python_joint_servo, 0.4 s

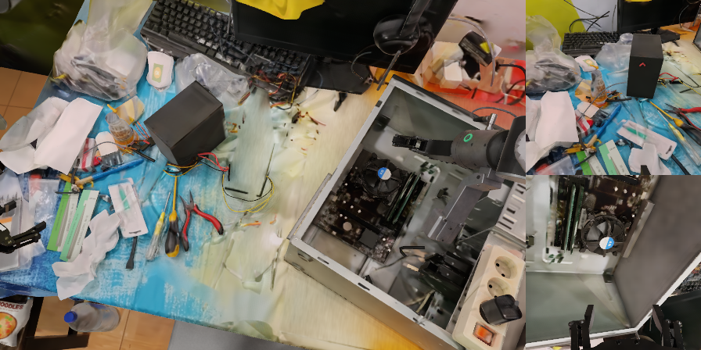R joints 82 64 -81 -92 -36 -50 49, 519 -263 223, 41 23 -88, 3 96 27, 70. L joints 44 17 -58 -118 -13 25 -68, 262 435 161, 76 -29 -58, -37 -93 -1, 70. Camera 163 -45 883, 35 7 -93, 20 -98 0
right.servo_j([1.436, 1.115, -1.421, -1.610, -0.624, -0.868, 0.853])
right.gripper.move(0.070)
left.servo_j([0.767, 0.299, -1.019, -2.066, -0.225, 0.440, -1.190])
left.gripper.move(0.070)

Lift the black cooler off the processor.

right.servo_j([1.654, 0.944, -1.808, -1.484, -0.801, -0.948, 0.543])
